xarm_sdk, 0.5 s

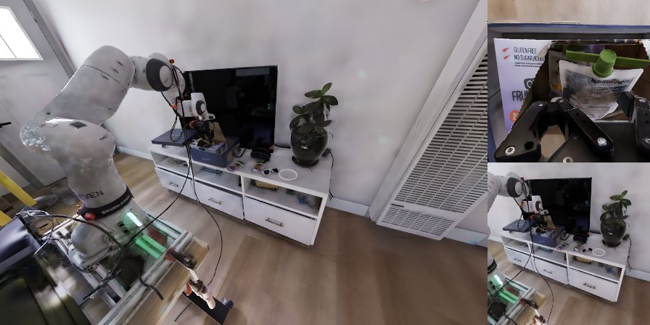R 693 203 646, 0 1 -100, -2 100 1, 62. Camera -98 -589 1121, 72 44 -54, 48 -87 -7
arm.set_servo_cartesian([692.8, 202.8, 645.6, 179.5, 0.3, -178.9])
arm.set_gripper_position(604)

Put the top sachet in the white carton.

arm.set_servo_cartesian([709.3, 202.2, 597.8, 180.2, 2.6, -179.0])
arm.set_gripper_position(213)
